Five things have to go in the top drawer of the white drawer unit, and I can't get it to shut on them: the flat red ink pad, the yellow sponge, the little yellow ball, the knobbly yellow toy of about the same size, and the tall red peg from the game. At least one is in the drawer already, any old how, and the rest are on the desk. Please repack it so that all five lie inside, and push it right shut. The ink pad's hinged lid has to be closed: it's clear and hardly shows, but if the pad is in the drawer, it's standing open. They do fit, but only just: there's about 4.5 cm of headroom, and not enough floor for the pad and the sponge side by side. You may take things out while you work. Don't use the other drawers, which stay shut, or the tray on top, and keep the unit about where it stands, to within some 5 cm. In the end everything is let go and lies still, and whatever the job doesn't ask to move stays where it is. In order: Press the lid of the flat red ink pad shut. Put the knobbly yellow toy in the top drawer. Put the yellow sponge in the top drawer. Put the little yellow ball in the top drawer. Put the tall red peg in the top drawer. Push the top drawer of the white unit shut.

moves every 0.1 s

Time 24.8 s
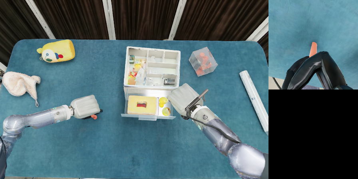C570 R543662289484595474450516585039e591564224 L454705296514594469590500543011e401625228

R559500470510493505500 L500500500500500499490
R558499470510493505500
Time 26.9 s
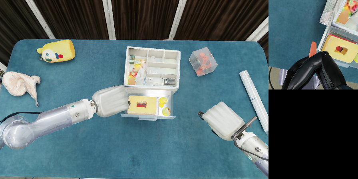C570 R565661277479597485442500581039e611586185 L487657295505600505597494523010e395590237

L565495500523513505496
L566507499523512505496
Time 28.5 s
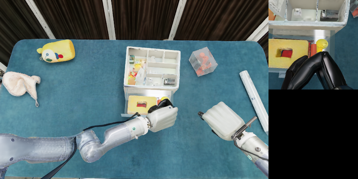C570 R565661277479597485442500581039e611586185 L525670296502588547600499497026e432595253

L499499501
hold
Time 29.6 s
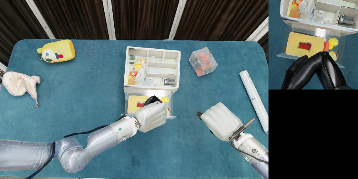C570 R564662277478597487443498582039e611587184 L514660293501593536599494511026e424583252

R457524486508506506496 L435502492480478492500
R450530488511509507500 L434500492479477492500
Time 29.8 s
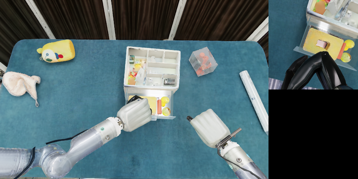C570 R553668274475597496447490584039e610600182 L498661290503598518595492531026e413579248

R441530483510509508500 L432500492479476492500e460478475
R438526479509509508500 L432500492480477492500
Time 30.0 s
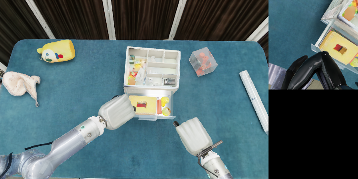C570 R541674270470595504453481586039e604618178 L484661289507600504587492548026e405575242

R439521487507507506500 L435501492481479494500
R442518497505505504500e456555506 L439501492482480494500
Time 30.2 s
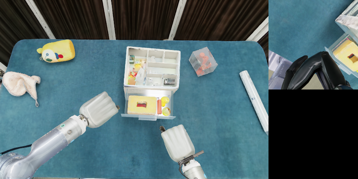C570 R529678268467594510457476587039e594632175 L471661287513599491579495562026e398571236

R457512506502502503500e471534522 L455500494487485495500
R468507509 L467501495491489497500
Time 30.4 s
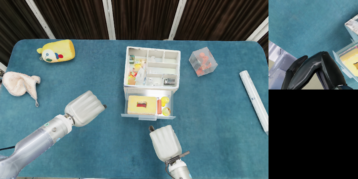C570 R521681269466593511458474587039e589638179 L463661286517597484572499570026e394568231

R486503508 L485500497495495499500
R495500503 L494500500
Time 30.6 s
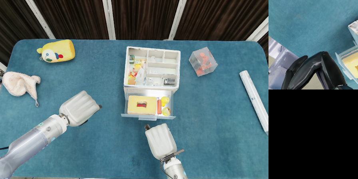C570 R518681270465593511458474587039e587640181 L460661285518597482570500572026e393567229

R502500502
hold
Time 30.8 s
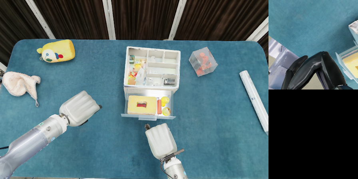C570 R518681270465593511458474587039e587640181 L460661285518597482570501572026e393567229

hold
hold
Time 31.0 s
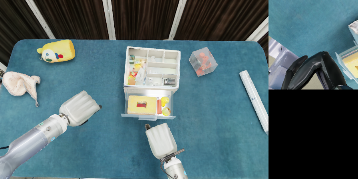C570 R518681271465593511458474587039e587640181 L460661285518597482570501572027e393567229

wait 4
R500500507
R501499515
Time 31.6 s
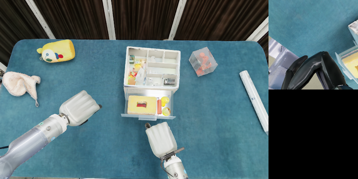C570 R519681272465593511458474587039e587640182 L460661285518597482570501572027e393567229

R502499520
R502499521
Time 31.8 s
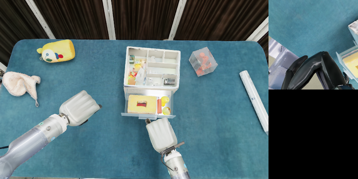C570 R519681277465593511458474587039e587640187 L460661285518597482570501572027e393567229

R502500522e504496527
R503499523e504494529
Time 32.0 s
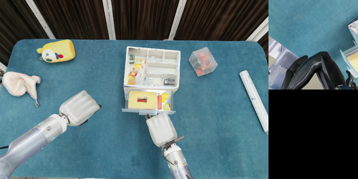C570 R519681280465593511458474587039e588640190 L460661285518597482570501572027e393567229

R504499522
R503499520
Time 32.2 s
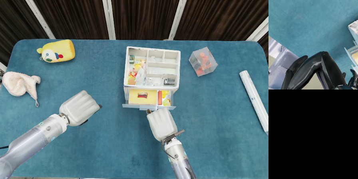C570 R520681284465593511458474587039e588639195 L460661285518597482570501572027e393567229

R501500511
R500499504
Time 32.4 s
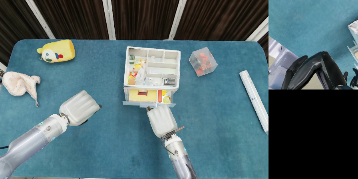C570 R520681287466593511458474587039e588639197 L460661285518597482570501572027e393567229

R500500500
hold
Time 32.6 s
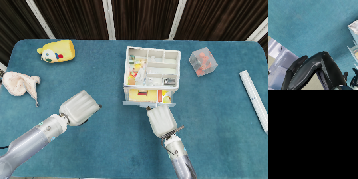C570 R520681287465593511458474587039e588638198 L460661285518597482570501572027e393567229

hold
R502500510
R503500520
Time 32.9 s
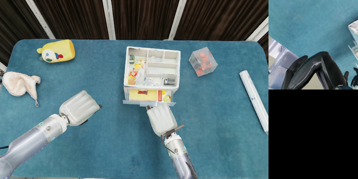C570 R520681290465593511458474587039e588638199 L460661285518597482570501572027e393567229

R504499525
R502499525
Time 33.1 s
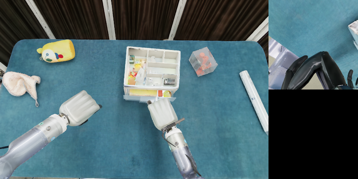C570 R521681295465593511458474587039e588637203 L460661285518597482570501572027e393567229

R502499520
R501499514e500493516
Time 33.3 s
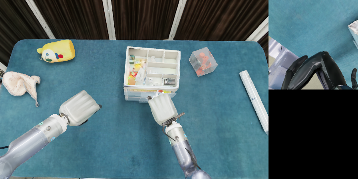C570 R522681298465593511459474587039e588636206 L460661285518597482570501572027e393567229

R500499510e501493514
R501500509
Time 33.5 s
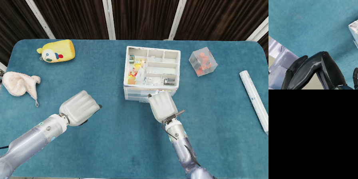C570 R522681300465593511458474587039e588635208 L460661285518597482570501572027e393567229

R501500505
R502500503
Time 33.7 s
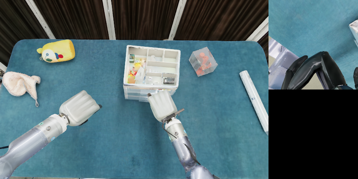C570 R521681301465593511458474587039e588635209 L460661285518597482570501572027e393567229

R502500501
R502500501
R502500501
R502500501
R502500501
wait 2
R502499495
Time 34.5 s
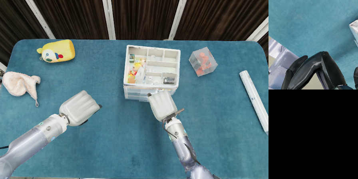C570 R522681301465593511458474587039e588635209 L460661285518597482570501572027e393567229

R502499489
R508499477
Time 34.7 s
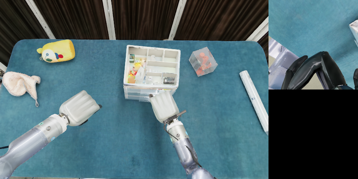C570 R523680298465593512459474587039e589635206 L460661285518597482570501572027e393567229

R513498468
R527495469
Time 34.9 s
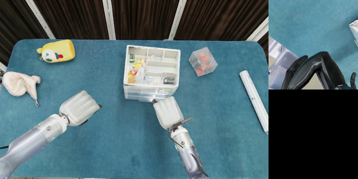C570 R527679293465593512459474587039e593633200 L460661285518597482570501572027e393567229

R534492471
R542489476
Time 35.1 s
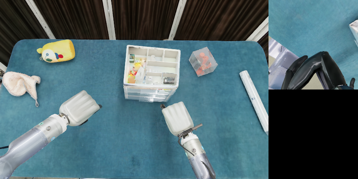C570 R533678289465593512459474587039e597630194 L460661285518597482570501572027e393567229

R542488478e524468465
R534490484e517474473
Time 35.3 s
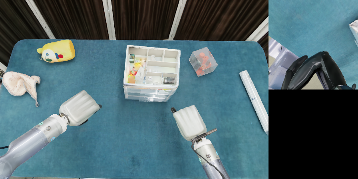C570 R542675284464593511460474588039e602624187 L460661285518597482570501572027e393567229

R525493488
R509496493
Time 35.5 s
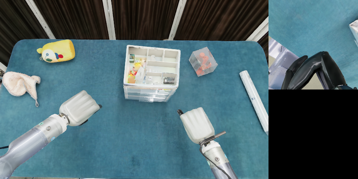C570 R548673282466593512459474587039e604620182 L460661285518597482570501572027e393567229

R502499497
R496500498
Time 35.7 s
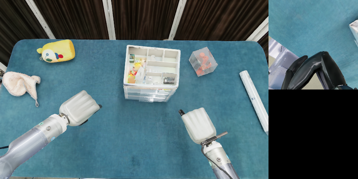C570 R549673282466593512459474587039e604620181 L460661285518597482570501572027e393567229

R496500498
R497501498
R497501498
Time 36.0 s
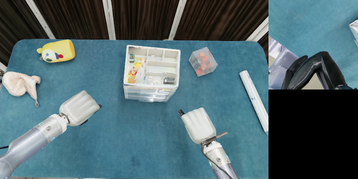C570 R548673282466593512458474587039e604620181 L460661285518597482570501572027e393567229

R497501498
R498500499
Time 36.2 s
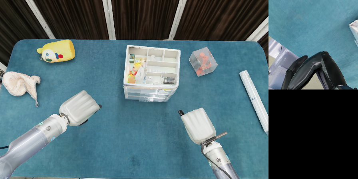C570 R548673282466593511458474587039e604620181 L460661285518597482570501572027e393567229

hold
hold
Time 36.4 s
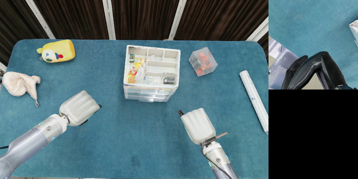C570 R548673281465593511458474587039e604620181 L460661285518597482570501572027e393567229

hold
hold
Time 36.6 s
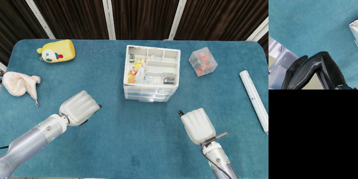C570 R548673281465593511458474587039e604620181 L460661285518597482570501572027e393567229

hold
hold
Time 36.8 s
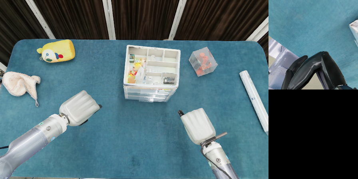C570 R548673281465593511458474587039e604620181 L460661285518597482570501572027e393567229

hold
hold
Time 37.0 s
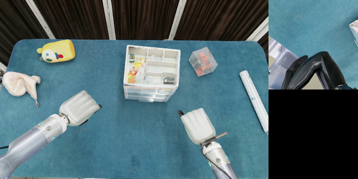C570 R548673281465593511458474587039e604620181 L460661285518597482570501572027e393567229

hold
hold
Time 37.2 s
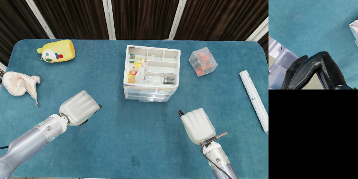C570 R548673281465593511458474587039e604620181 L460661285518597482570501572027e393567229

hold
hold
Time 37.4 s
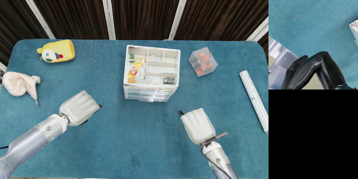C570 R548673281465593511458474587039e604620181 L460661285518597482570501572027e393567229

done
